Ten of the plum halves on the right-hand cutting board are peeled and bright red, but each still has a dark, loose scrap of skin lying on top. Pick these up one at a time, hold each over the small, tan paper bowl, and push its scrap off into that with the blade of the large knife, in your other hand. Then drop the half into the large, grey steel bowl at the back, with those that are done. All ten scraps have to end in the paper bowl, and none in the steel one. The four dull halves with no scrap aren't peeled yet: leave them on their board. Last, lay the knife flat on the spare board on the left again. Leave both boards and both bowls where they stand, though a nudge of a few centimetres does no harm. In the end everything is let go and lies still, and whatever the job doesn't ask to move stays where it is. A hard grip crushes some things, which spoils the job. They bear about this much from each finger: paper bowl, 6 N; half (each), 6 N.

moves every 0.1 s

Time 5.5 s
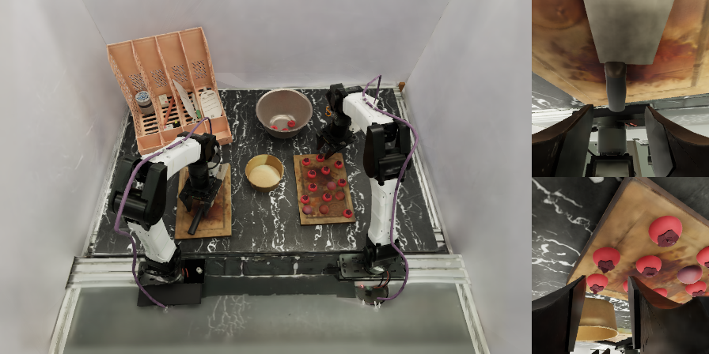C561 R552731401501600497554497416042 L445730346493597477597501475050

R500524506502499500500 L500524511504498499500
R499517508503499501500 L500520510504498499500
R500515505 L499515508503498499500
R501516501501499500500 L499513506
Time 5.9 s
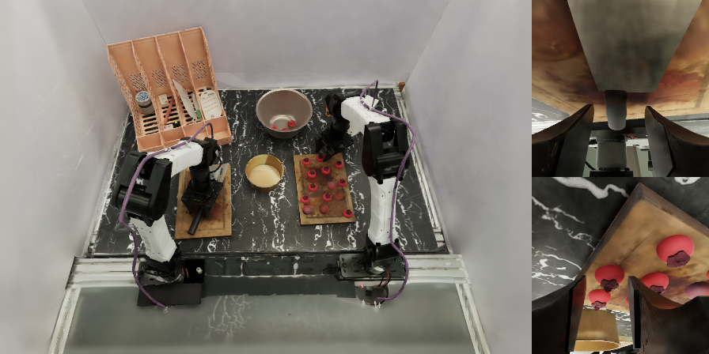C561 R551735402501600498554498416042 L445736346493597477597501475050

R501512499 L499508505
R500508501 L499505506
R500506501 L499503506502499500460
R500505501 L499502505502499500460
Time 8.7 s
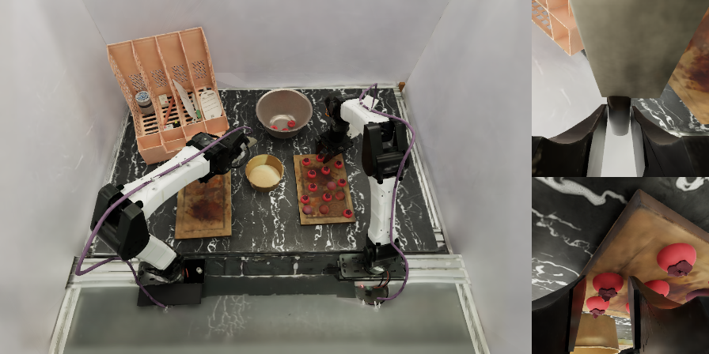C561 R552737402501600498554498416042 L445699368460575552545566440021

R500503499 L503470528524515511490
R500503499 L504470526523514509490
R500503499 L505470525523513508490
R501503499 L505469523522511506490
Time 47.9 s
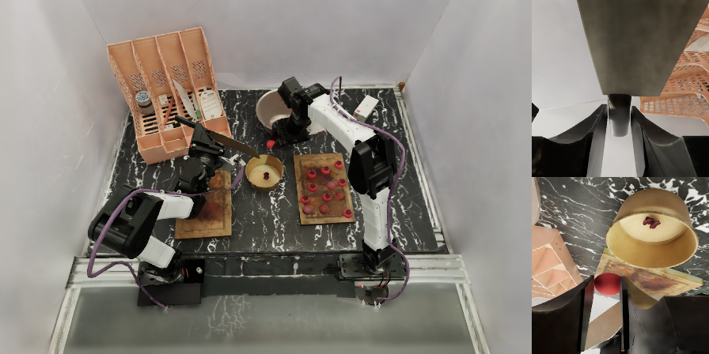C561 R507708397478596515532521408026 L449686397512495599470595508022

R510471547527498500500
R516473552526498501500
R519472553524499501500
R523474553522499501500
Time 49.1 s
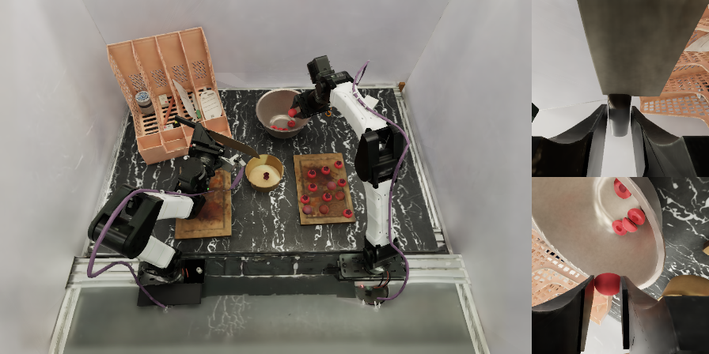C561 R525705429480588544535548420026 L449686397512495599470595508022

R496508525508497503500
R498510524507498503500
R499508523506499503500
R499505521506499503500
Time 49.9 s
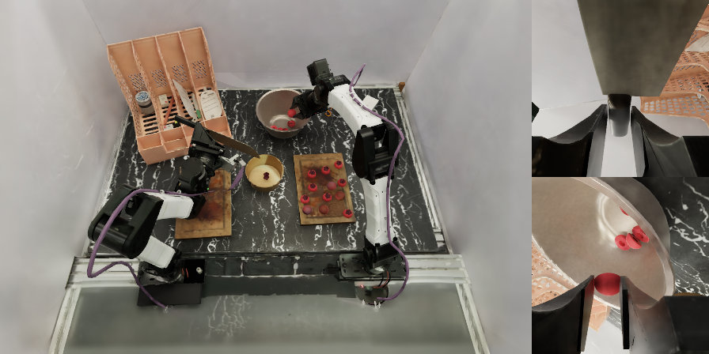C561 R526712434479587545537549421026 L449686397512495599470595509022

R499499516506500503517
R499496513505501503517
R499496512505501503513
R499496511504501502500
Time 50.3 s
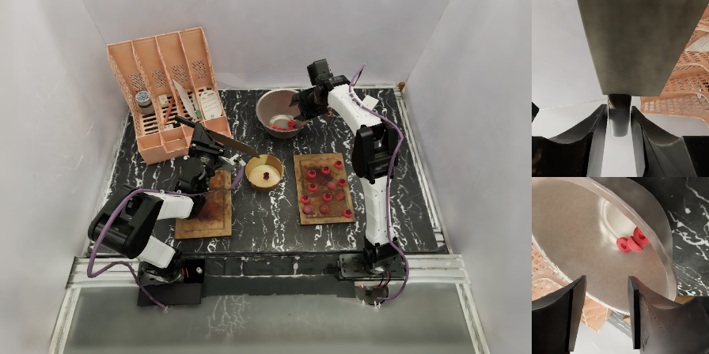C561 R526712435479587545537550422042 L449686397512495599470595509022

R499496511505501503500
R499496511504501503500
R499497510504501502500
R500499506
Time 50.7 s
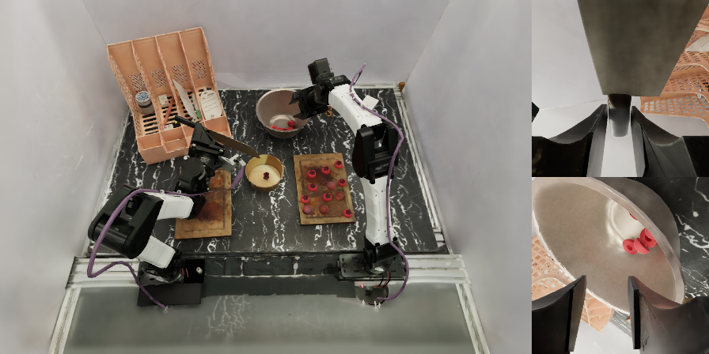C561 R526711437478585548536553423042 L449686397512495599470595509022

R499501504
R499502501
R500503500
R500504498
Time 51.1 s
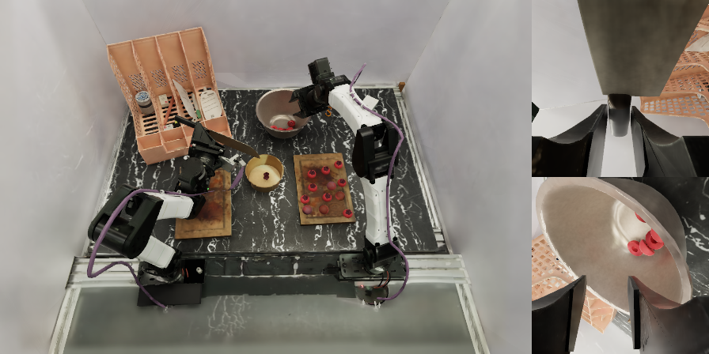C561 R525711438477584550535555424042 L449686397512495599470595509022

R500503498
R500503498
R500502498
R500502498
R500502498
R500502498
R500502498
R500502498
R500502498
R500502498
R500502498
R500502498
R500502498
R500502498
hold
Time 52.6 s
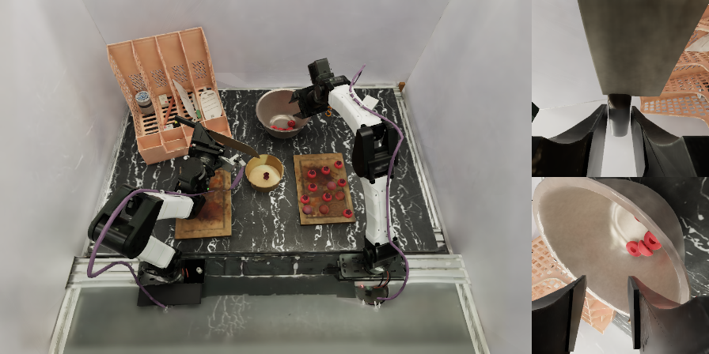C561 R525711438477584549535554424042 L449686397512495599470595509022

hold
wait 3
R502491495499499500500
R505483490498499499500
R513474479496498498500
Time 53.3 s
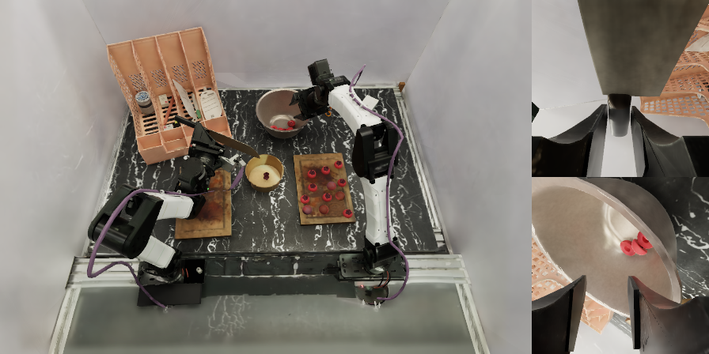C561 R526713435479586545536550421042 L449686397512495599470595509022

R520462472495498497500
R528456467496497497500
R534452465497497496500
R534455467499496496500
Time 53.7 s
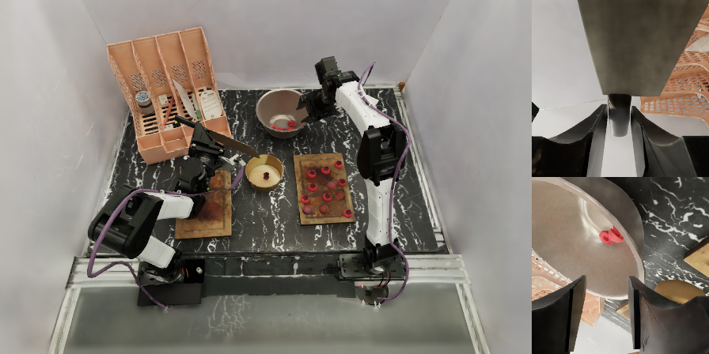C561 R533707427481591538537542418042 L449686397512495599470595509022

R536471464496495495500
R536486461493495495500
R536494462492495495500
R537496463493495495500
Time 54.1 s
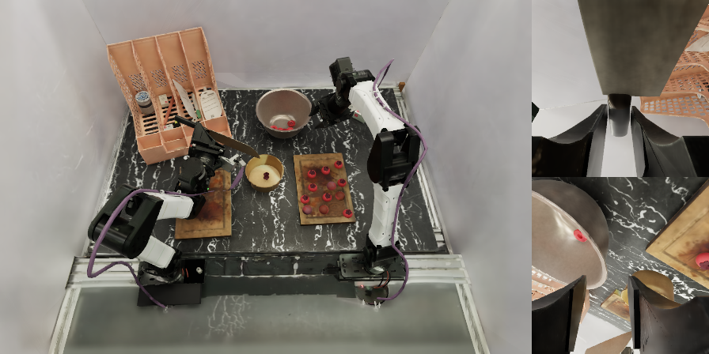C561 R543706417485594529541533415042 L449686397512495599470595509022

R536494465494494495500
R534493466495494495500
R534497468495494495500
R533503467494494494500
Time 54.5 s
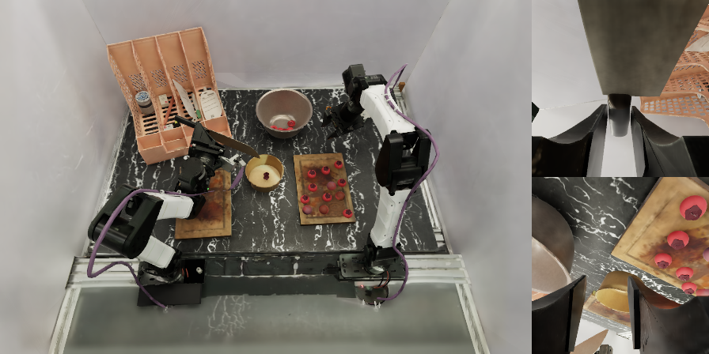C561 R553709408489597520544523413042 L449686397512495599470595509022

R532505469493494494500
R530511471493494494500
R529515474492493493500
R528518476493494493500
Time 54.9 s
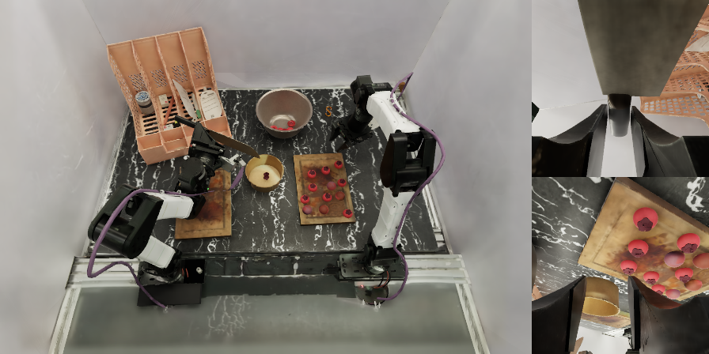C561 R561716399491599509548512413042 L449686397512495599470595509022

R521509486497495494500
R517511491498495494500
R513511497499495494500
R512514498498496494500
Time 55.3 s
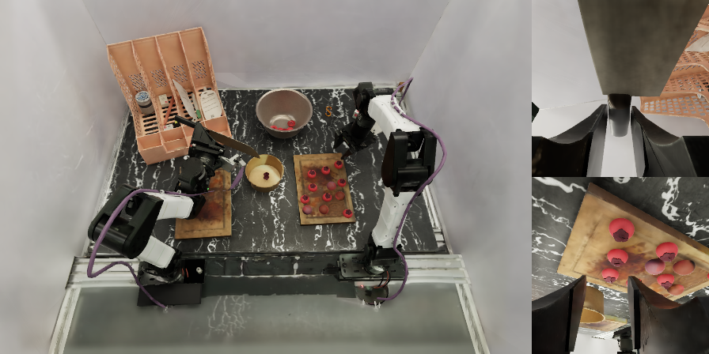C561 R564720396494600503551506414042 L449686397512495599470595509022

R512516499498496494500
R511517500498497494500
R511515499498497494500
R510512500499497495500
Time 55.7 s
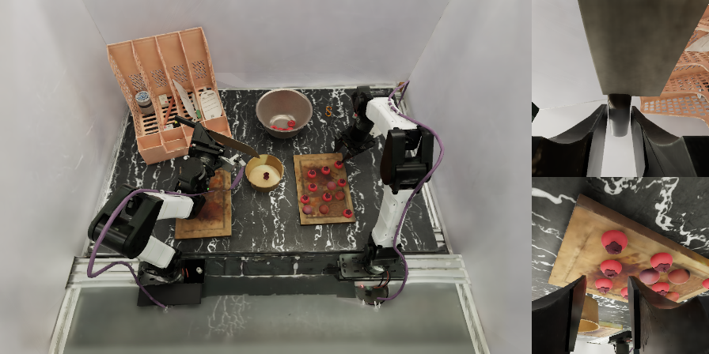C561 R565725395497600500553502415042 L449686397512495599470595509022

R509511500499497495500
R509511500499497495500
R509509500499497496500
R507505500499498497500
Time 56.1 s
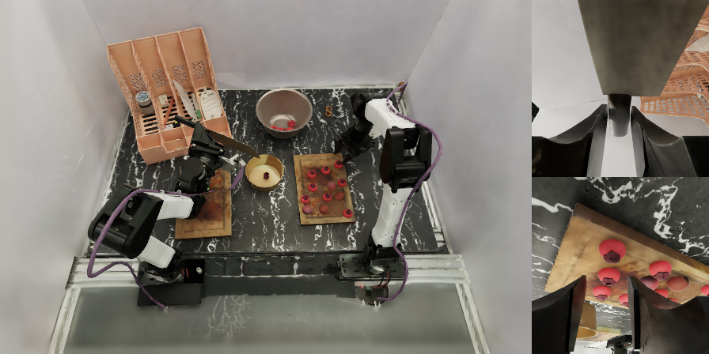C561 R566727395498600500554500416042 L449686397512495599470595509022

R505501499
R505500500
R505500500
R505500500
R505500500
R505500500
R505500500
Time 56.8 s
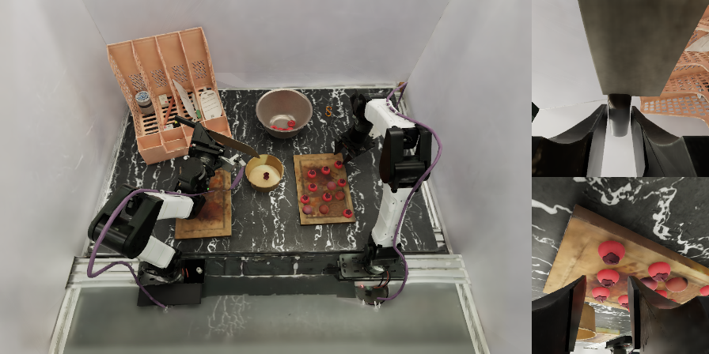C561 R566728395499600499554500416042 L449686397512495599470595509022

R504500499
R503499500
R502499500
hold
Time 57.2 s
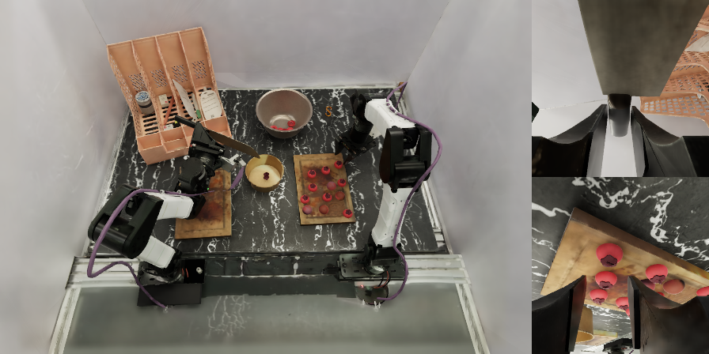C561 R567728395501600500555499416042 L449686397512495599470595509022

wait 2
R501508503500501501500
R501516506
R501521505
R499523504
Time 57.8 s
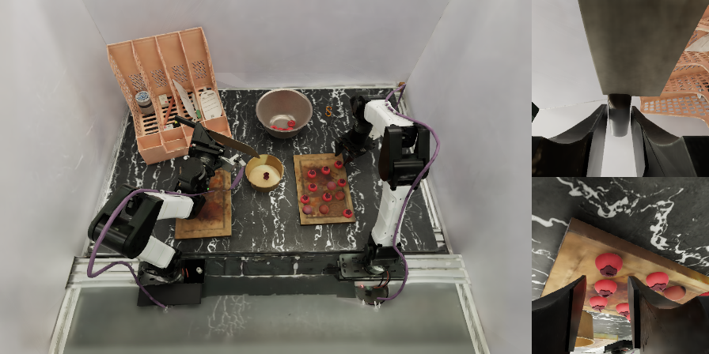C561 R568731395501600498554498416042 L449686397512495599470595509022

R498520502
R498517502
R498514502
R498513501501501501500
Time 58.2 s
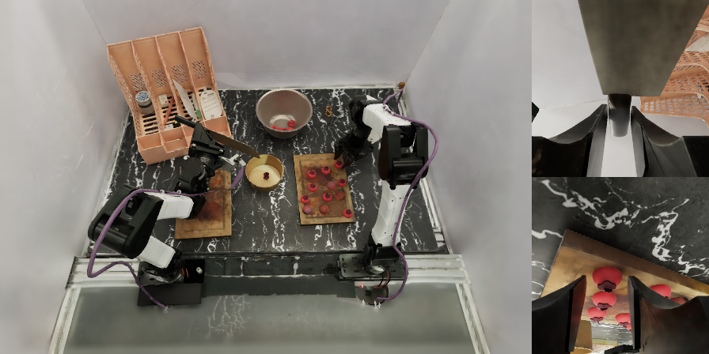C561 R568736395501600498554498416042 L449686397512495599470595509022

R498509501
R498507501
R498505501501501501495
R498504501501501501495
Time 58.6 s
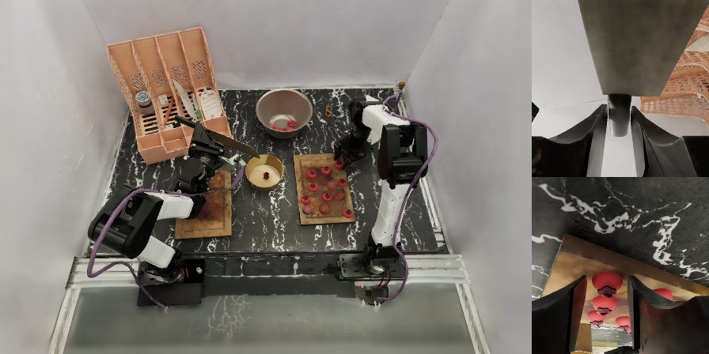C561 R568737395501600498554498416039 L449686397512495599470595509022

R498504501501501501495
R498504500501501501495
R498503500501501501495
R499502500501500501495
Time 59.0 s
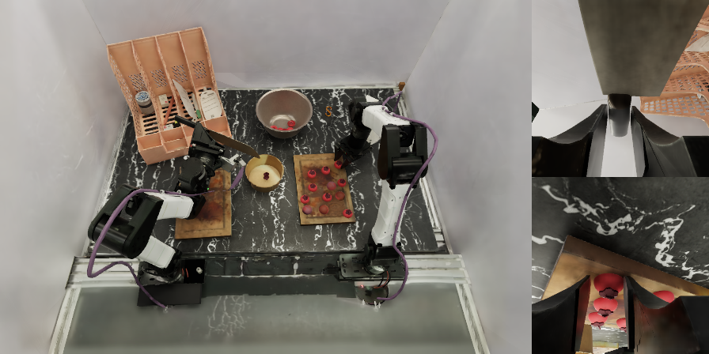C561 R567737396500600499554499416033 L449686397512495599470595509022

R499502499500500500495
R500502498500500500495
R500502497499500500495
R500502497499500500495
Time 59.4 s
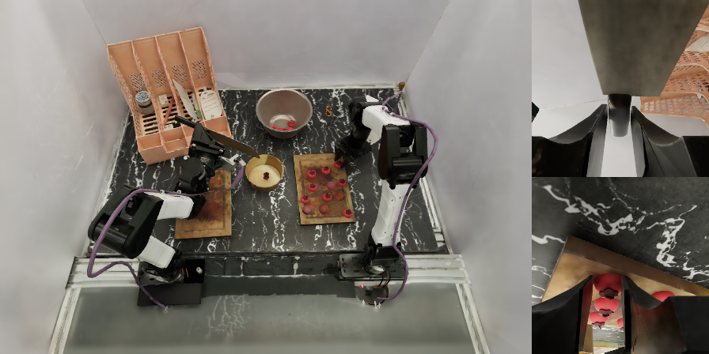C561 R567737396500600499554499416028 L449686397512495599470595509022

R500502497499500500495
R500502498500500500495
R500502498500500500495
R500502498500500500508
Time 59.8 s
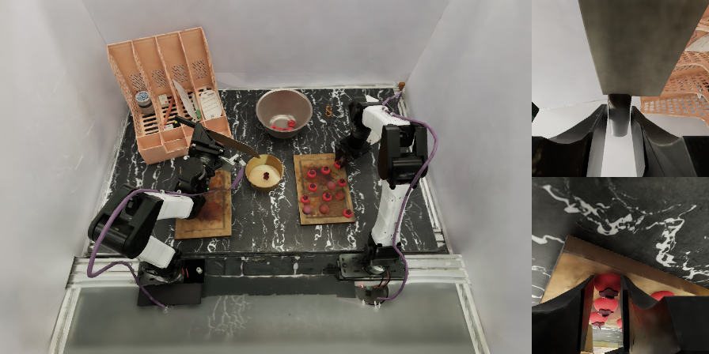C561 R567737396500600499554499416026 L449686397512495599470595509022

R499491497499502500500
R497480497499503500500
R487463497499506501500
R478446497499508501500
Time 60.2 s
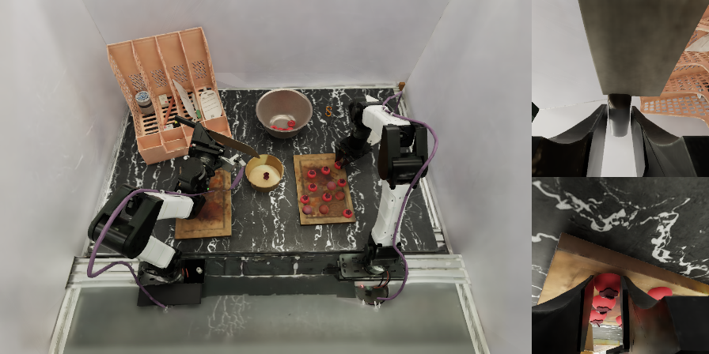C561 R567736394500600496552497415026 L449686397512495599470595509022

R465442500501509502500
R455444499502509503500
R456454494500508504500
R455464492499509505500
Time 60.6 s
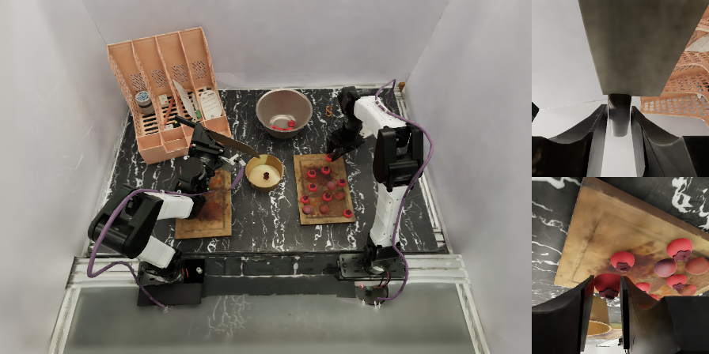C561 R557725395500600497547497412026 L449686397512495599470595509022

R453470493499510506500
R455474494500509506500
R450477494500509506500
R448480496500509507500
